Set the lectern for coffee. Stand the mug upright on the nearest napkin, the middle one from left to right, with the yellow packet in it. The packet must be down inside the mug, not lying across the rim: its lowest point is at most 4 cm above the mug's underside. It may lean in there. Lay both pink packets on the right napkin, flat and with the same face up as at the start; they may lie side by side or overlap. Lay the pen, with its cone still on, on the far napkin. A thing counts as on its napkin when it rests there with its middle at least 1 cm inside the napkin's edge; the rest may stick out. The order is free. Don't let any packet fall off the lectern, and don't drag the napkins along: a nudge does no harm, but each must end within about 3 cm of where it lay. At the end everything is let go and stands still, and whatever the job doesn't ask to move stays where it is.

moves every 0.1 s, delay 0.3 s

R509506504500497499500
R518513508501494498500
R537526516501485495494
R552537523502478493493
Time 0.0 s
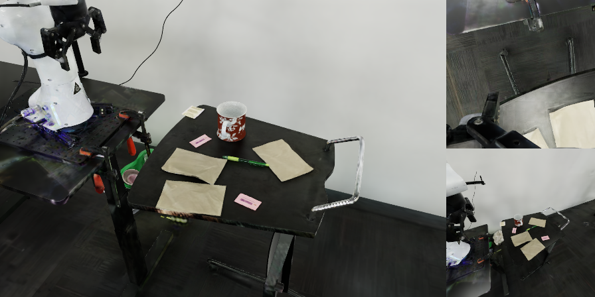C538 R418596452494599512555493583089e334515524

R562547528503471491489
R566552530503466489494
R567554530503462488488
R566555529502459487493
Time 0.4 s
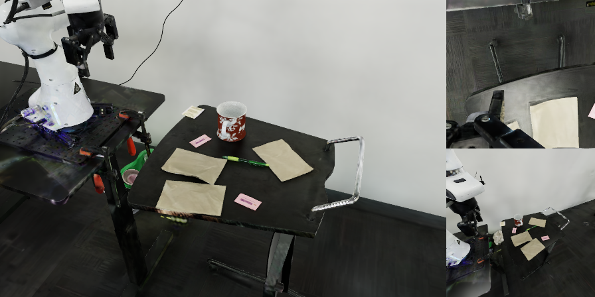C538 R427603456497599512542490590082e336513520

R565556527501458486488
R565557526500458486494
R563559525499458486495
R562561523498459487500
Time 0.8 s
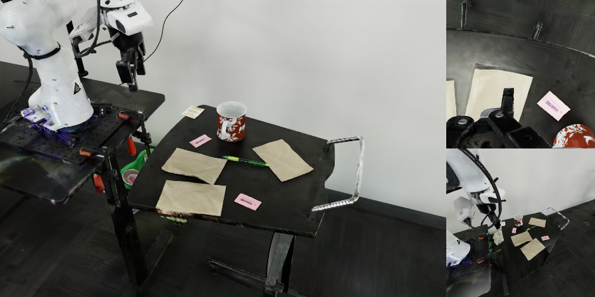C538 R447618466504599513504486599068e346509509

R557562520497463488500
R553563515496467489500
R545557507495473492500
R538552500494478493500
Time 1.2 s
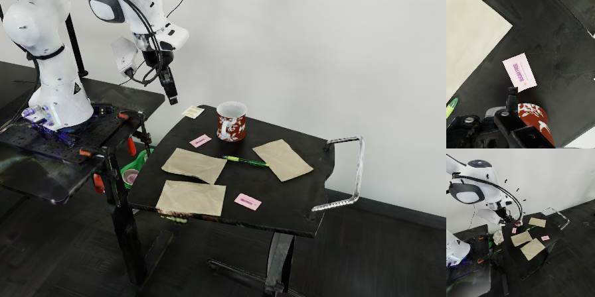C538 R464632475512598517466488593062e361505500

R527541494494484496500
R519532492495489497500
R513519491496493498500
R511508494498496497500
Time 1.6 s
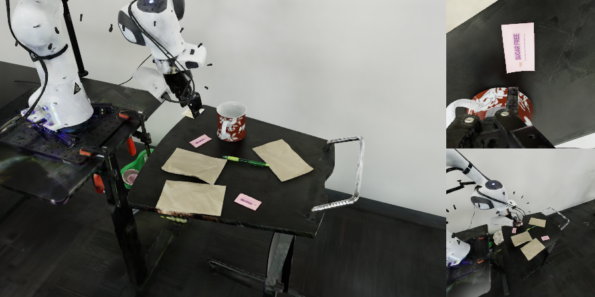C538 R477650482517596520438495578062e389506501

R509501496499498497500
R508498497499499497500
R507497498
R506497498
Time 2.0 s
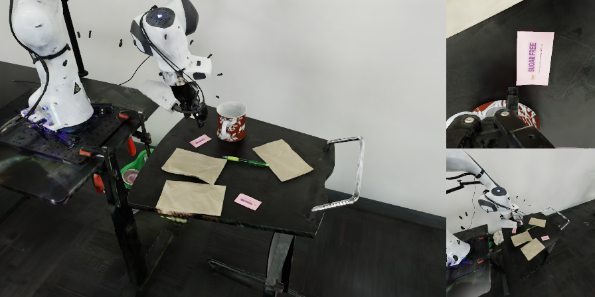C538 R479658481517597519433497574062e400509504

R505498499
R503499499
hold
hold
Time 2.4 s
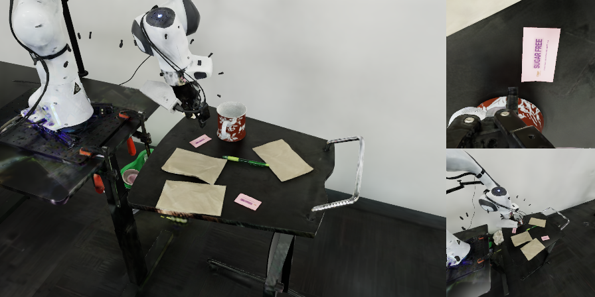C538 R480657481518597518432499574062e400509505

hold
hold
R499503498499500501500
R498506497
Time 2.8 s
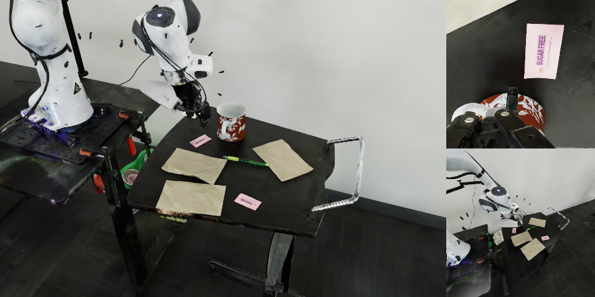C538 R481657481519597518432500574062e400509505

R498507496499500502500
R498509496498500503500
R498510495497500504500
R499509496497501503500
R499510496497501504500
R499510496497501504500
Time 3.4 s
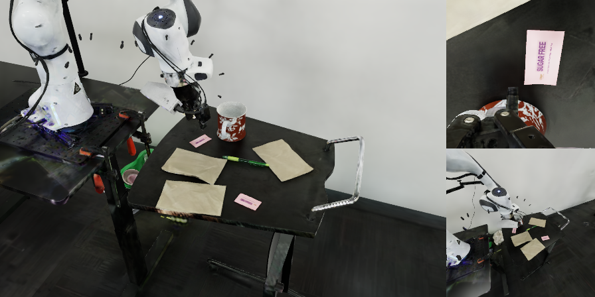C538 R480658480518597517432500574062e402509505

R499509496497501504500
R499509496496501505500
R499510497496502505500
R499509498496502505500
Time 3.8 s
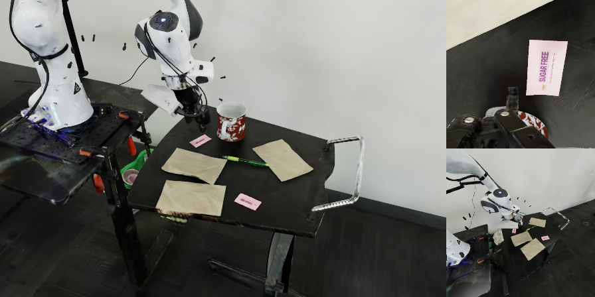C538 R480661479516598515432500573062e405511506

R499509498496502505500
R499510498495501505500
R499509498495501505500
R499509498495501505500
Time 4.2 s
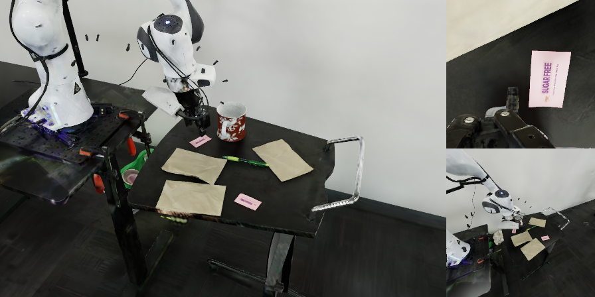C538 R479663478512598512432499574062e407512507

R499509497495502505500
R499508497496502505500
R499509496496502505500
R499509495495502505500
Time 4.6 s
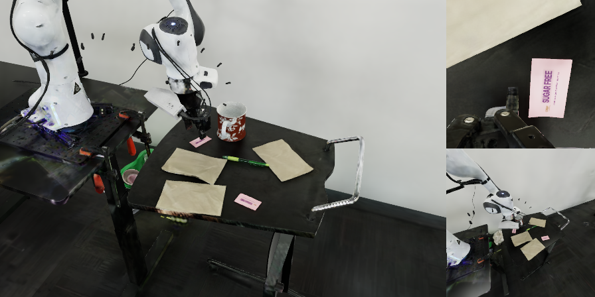C538 R479666478509599509432499574062e410513508

R499508495495502505500
R499508495495502505500
R499509495495502504500
R499508495496502504500
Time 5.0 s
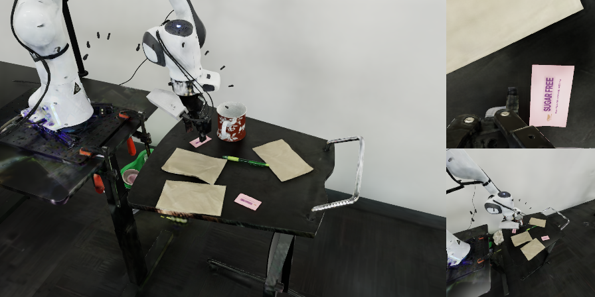C538 R479669478506600507433499574062e413515510

R499508495496501504500
R499508496496501504500
R499507496496501504500
R499507497497502503500
